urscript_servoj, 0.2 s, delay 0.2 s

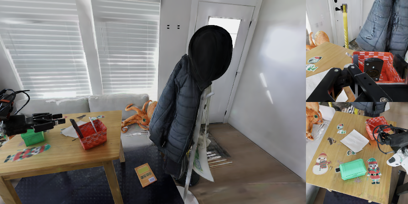R joints -45 -56 59 -156 -62 159 -63, 497 1 179, 70 -69 -19, -70 -72 0, 58. Camera 15 -434 478, 92 2 -39, 3 -100 1
servoj([-0.7939, -0.9825, 1.0224, -2.7188, -1.0783, 2.7696, -1.1082])
rq_move(85)

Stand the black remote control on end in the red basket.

servoj([-0.3498, -0.8195, 0.5807, -2.7031, -0.7187, 2.5127, -1.6556])
rq_move(23)
